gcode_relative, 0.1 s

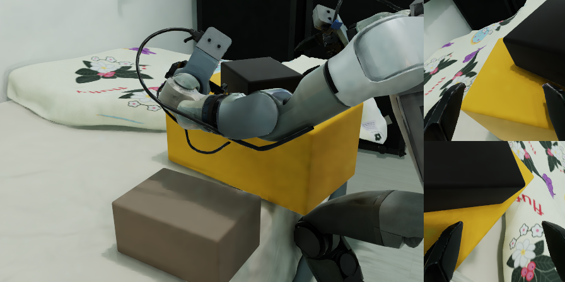R 314 -184 678, 83 33 -46, 54 -67 50, 78. L 416 15 674, 42 -90 -11, -82 -33 -47, 78. Camera -176 682 941, 60 -69 -42, -76 -65 -2

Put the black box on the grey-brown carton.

T1 G91 G1 X0.3 Y-0.8 Z-0.9 A0.4 B0.2 C-0.2 S78.0
T2 G91 G1 X-0.1 Y0.3 Z-0.1 A0.0 B0.0 C0.0 S78.0
